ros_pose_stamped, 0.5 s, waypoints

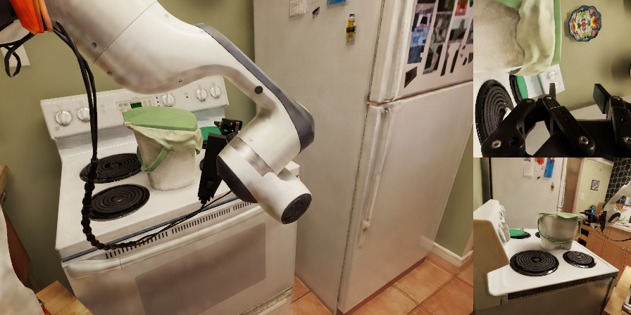R 523 -16 204, 46 88 9, 18 -20 96, 54. Camera 5 -461 457, 73 54 -43, 57 -82 -5
pose: {position: {x: 0.5230, y: -0.0157, z: 0.2040}, orientation: {x: 0.242, y: 0.628, z: 0.735, w: 0.084}}
gripper: {position: 0.0539}

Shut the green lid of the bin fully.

pose: {position: {x: 0.5220, y: -0.0251, z: 0.2094}, orientation: {x: 0.281, y: 0.612, z: 0.725, w: 0.143}}
gripper: {position: 0.0533}
